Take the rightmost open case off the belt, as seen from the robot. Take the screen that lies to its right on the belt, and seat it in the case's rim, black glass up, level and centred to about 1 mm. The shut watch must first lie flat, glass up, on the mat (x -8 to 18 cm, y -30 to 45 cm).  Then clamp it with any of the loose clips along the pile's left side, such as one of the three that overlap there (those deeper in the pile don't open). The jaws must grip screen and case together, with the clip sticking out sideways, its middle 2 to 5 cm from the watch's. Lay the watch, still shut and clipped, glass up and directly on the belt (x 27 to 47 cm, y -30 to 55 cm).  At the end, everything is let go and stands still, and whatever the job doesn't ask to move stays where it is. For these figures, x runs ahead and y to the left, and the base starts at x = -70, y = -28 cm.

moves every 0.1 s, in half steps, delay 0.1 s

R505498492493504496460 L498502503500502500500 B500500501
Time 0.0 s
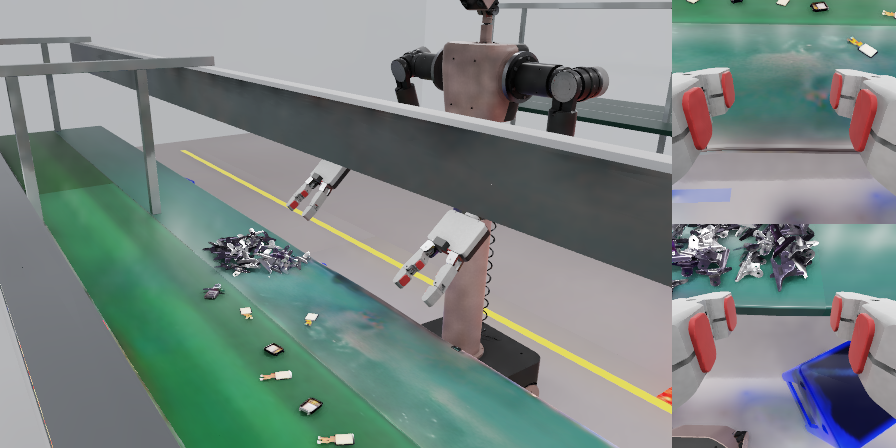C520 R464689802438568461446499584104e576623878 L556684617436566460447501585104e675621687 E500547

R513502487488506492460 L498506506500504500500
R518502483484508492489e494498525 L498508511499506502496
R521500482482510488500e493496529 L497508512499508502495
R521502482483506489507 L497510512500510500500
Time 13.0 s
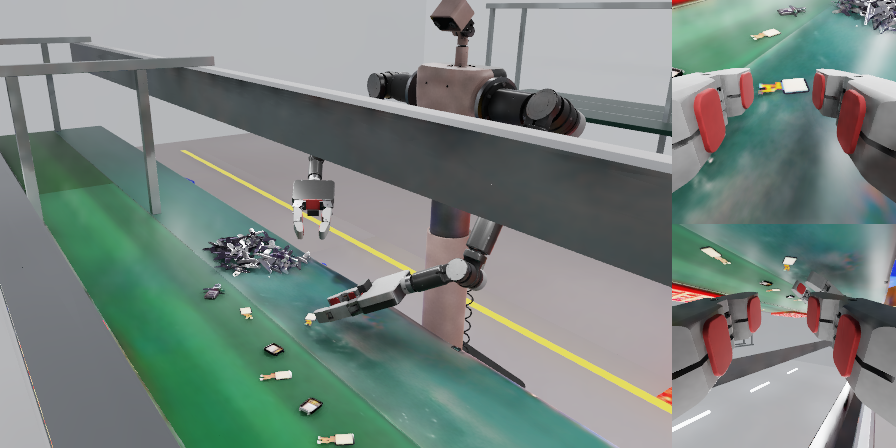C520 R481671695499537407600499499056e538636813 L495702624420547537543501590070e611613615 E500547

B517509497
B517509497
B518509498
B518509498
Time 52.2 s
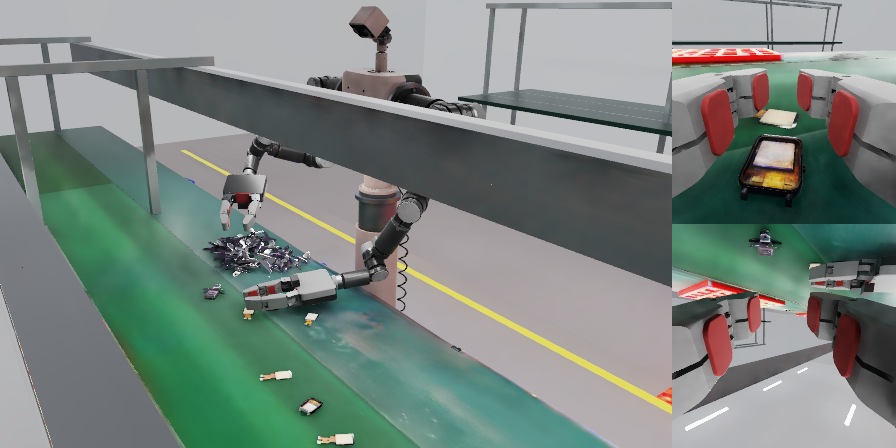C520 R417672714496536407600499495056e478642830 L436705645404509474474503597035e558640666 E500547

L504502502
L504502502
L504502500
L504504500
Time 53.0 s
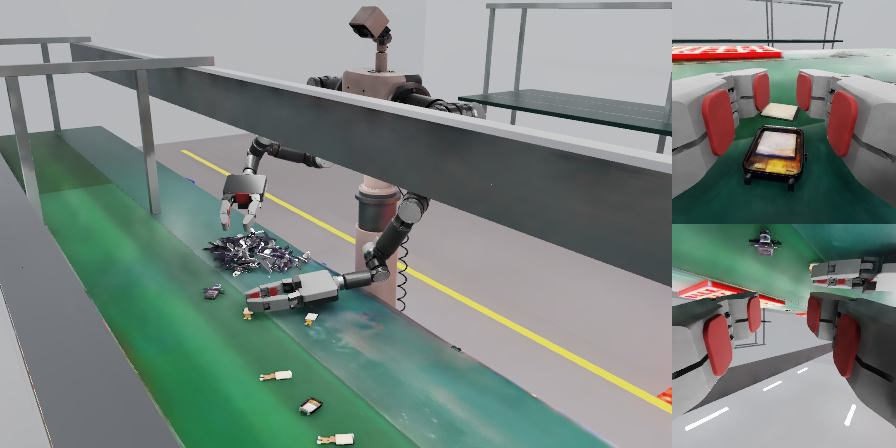C520 R417672714496536407600499495056e478642830 L437706645404510474474503597034e559640666 E500547

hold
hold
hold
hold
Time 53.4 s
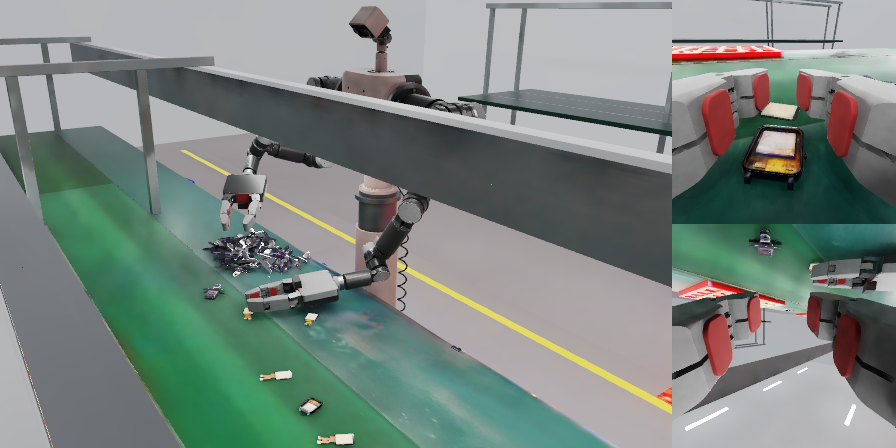C520 R417672714496536407600499495056e478642830 L438706645404510474474503597034e559640666 E500547

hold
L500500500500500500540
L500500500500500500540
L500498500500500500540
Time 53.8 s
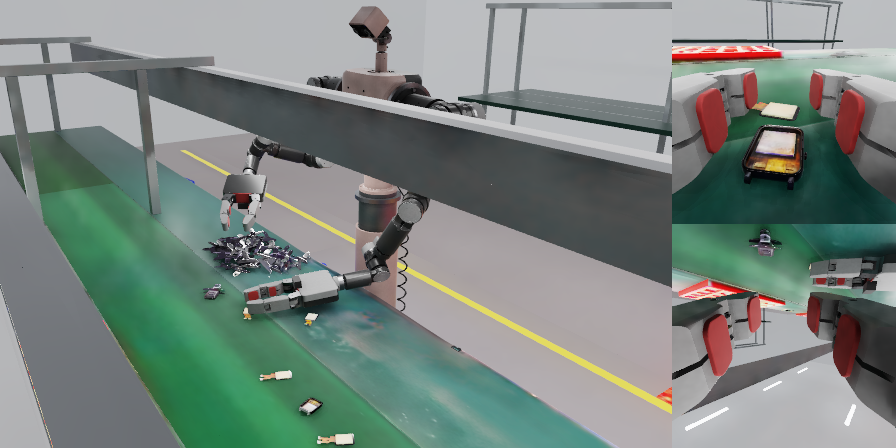C520 R417672714496536407600499495056e478642830 L438706645404510474474503597074e559640666 E500547

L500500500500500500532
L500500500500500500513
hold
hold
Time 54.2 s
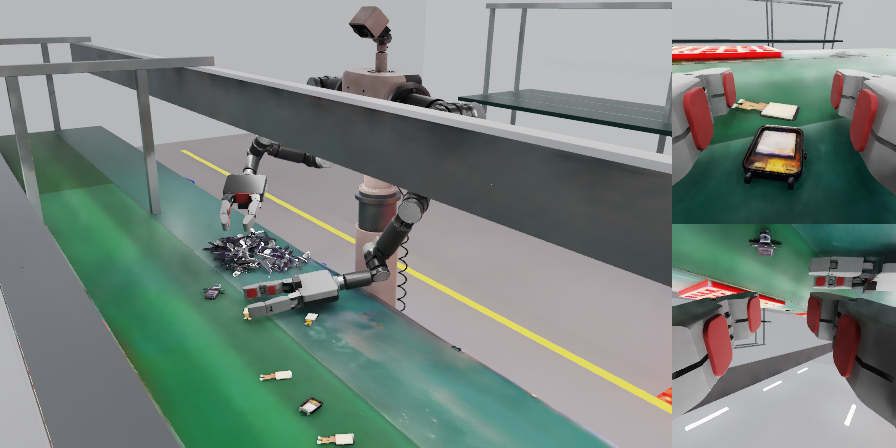C520 R417672714496536407600499495056e478642830 L438706645404510474474503597106e559640666 E500547

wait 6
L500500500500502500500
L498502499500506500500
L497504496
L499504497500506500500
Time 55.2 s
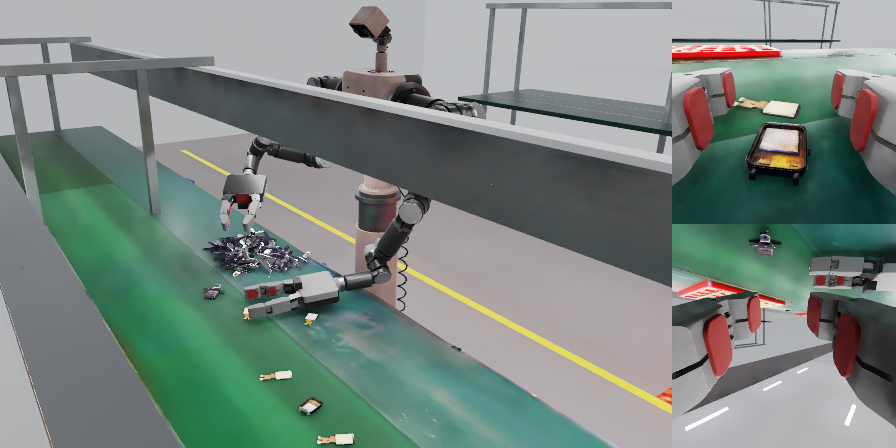C520 R417672714496536407600499495056e478642830 L438707644403510476476503597106e559641665 E500547

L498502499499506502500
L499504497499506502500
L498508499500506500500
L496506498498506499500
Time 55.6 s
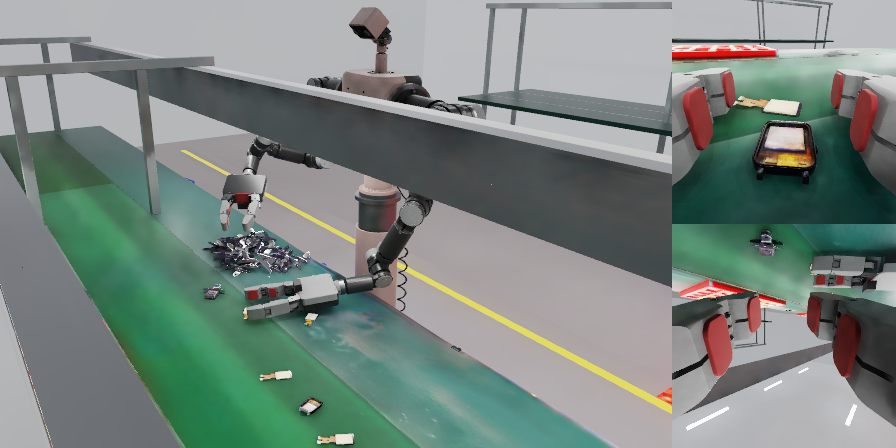C520 R417672714496536407600499495056e478643830 L437708644402509480481503598106e560642662 E500547

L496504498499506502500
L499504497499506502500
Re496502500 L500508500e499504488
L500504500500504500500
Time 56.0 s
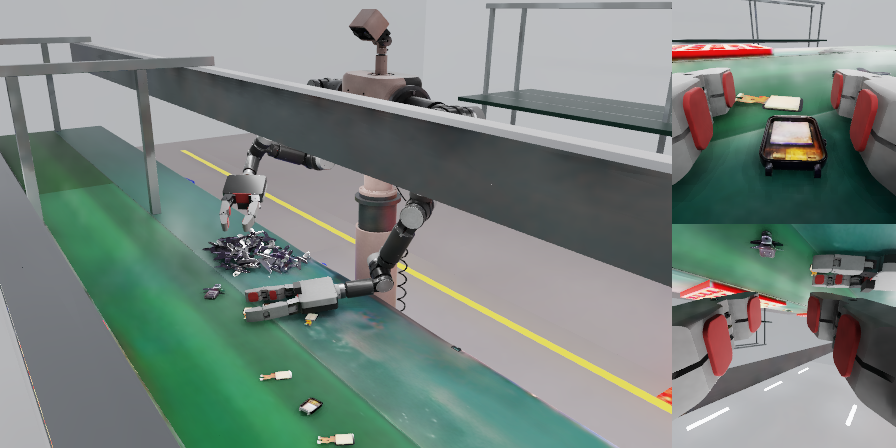C520 R417672714496536407600499495056e478644830 L437709644402510484484504599106e560643660 E500547

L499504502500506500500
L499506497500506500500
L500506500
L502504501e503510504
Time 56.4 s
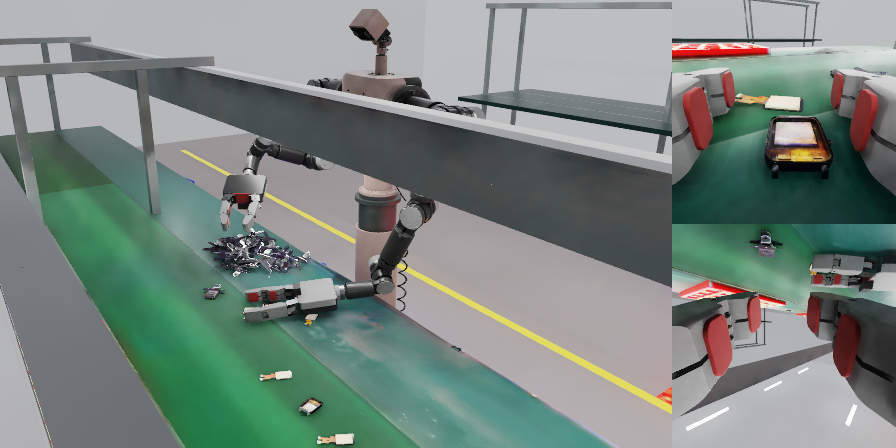C520 R417672714496536407600498495056e478644830 L437710643401510487488504599106e560643658 E500547

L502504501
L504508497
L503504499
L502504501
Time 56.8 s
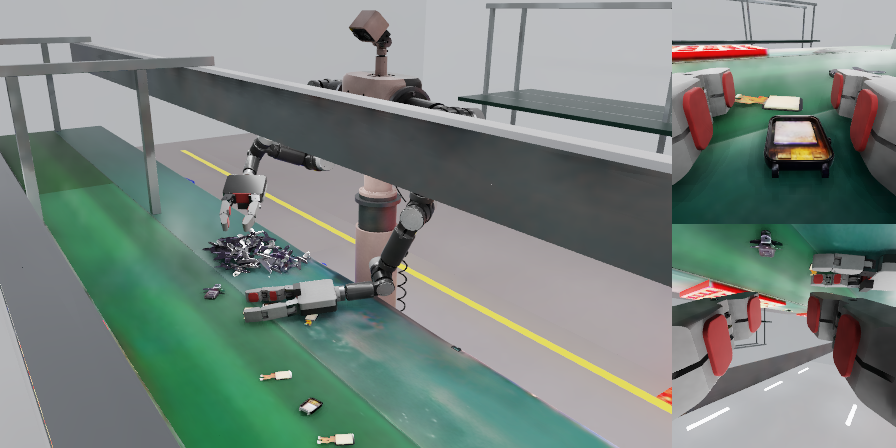C520 R417672714496536407600498495056e478644830 L437709644401509488488504599106e560643658 E500547

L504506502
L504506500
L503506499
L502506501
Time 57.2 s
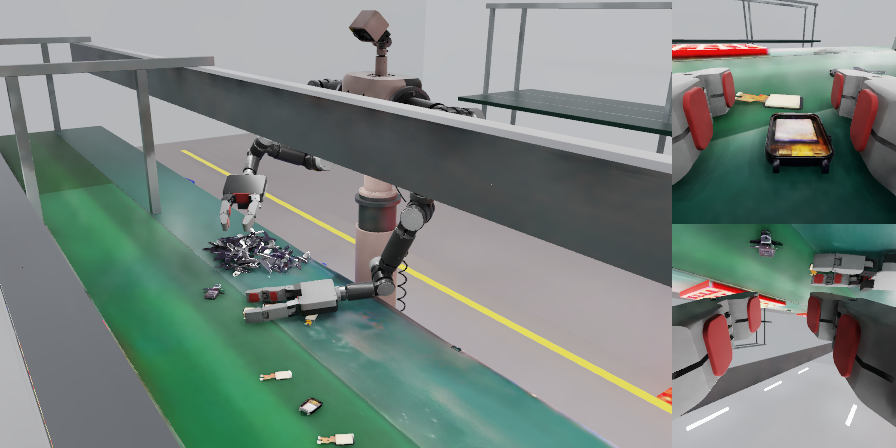C520 R417672714496537407600498495056e478645830 L437710644401509487488503599106e560644659 E500547

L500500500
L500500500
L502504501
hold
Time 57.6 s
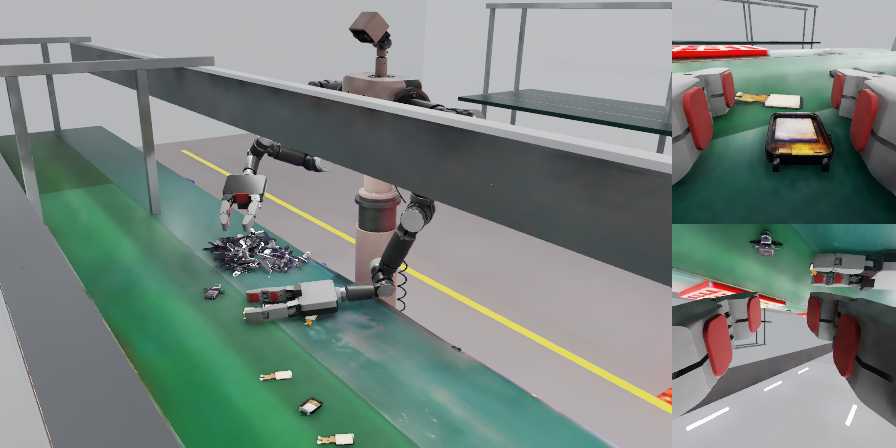C520 R417672714496536407600499495056e478645829 L437710644401508487488503599106e560644658 E500547

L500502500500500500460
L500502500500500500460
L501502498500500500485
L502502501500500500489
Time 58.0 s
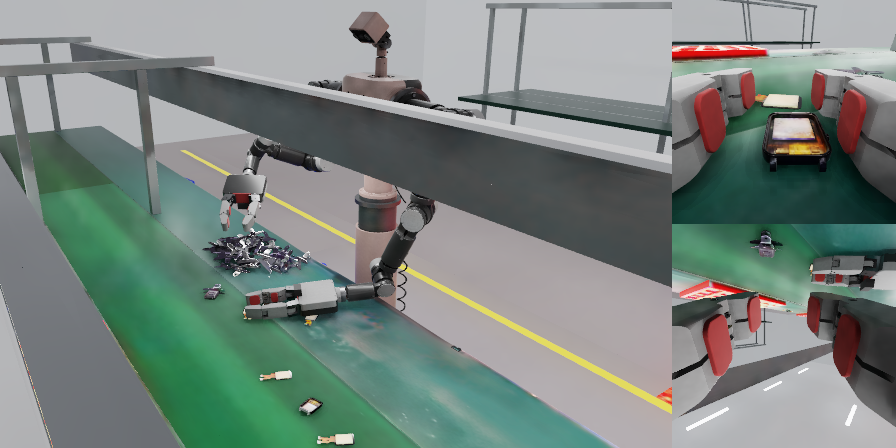C520 R417672714496537407600499495056e478645829 L437710644401508488488503599051e560644658 E500547

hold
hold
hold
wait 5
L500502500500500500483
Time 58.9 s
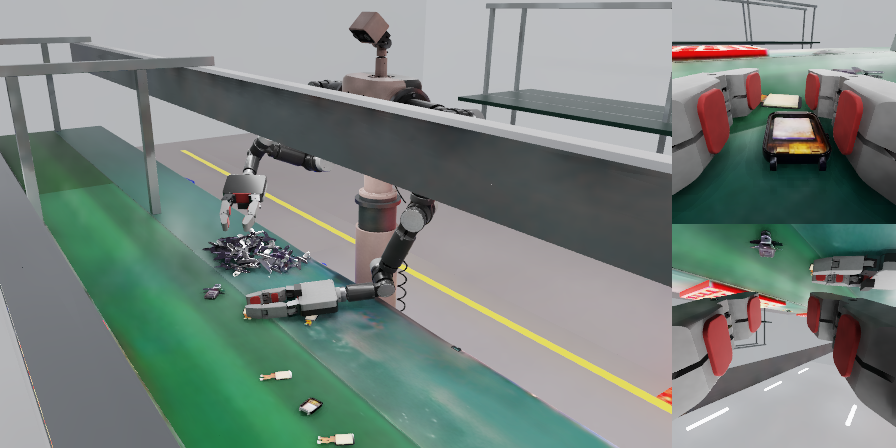C520 R417672714496537407600499495056e478645829 L438710644401508488488503599052e560644658 E500547

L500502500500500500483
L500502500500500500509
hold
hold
